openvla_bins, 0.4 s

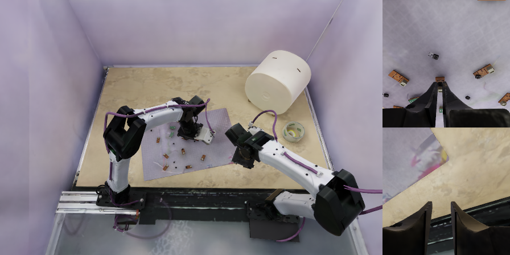R 207 143 870, 16 19 97, 91 35 -22, 26. L -16 47 989, 24 55 80, -42 80 -42, 5. Camera 915, -3 -48 -87

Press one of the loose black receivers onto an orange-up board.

128 128 128 128 128 128 75 126 132 131 125 125 130 0
